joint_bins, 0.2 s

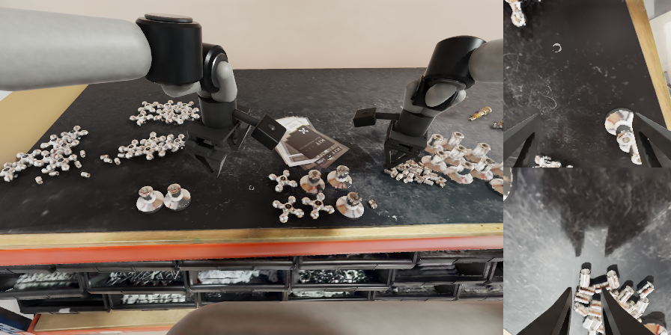R joints -89 49 -92 -89 38 48 -49, 481 -267 44, 1 -1 -100, 89 -46 1, 24. L joints -80 59 -74 -127 0 32 -77, 412 108 113, 0 -1 -100, -90 43 0, 77. Torso joints 645. Base. Camera 68 58 439, 70 0 -71, 0 -100 0

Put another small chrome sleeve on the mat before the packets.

131 127 126 128 124 123 129 70 128 128 128 128 128 128 128 220 128 128 128 128
